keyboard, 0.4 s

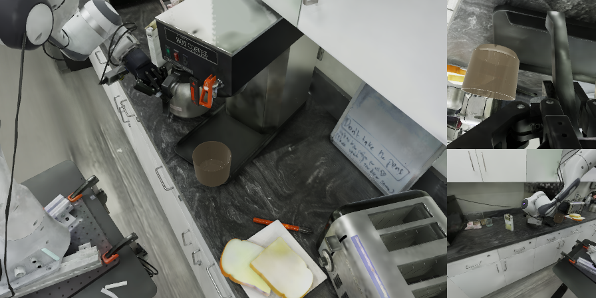R -173 704 800, 65 55 -52, 54 14 83, 17. Camera 830, 0 77 64, 100 0 0

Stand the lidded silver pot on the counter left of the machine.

> f11 w1 x17
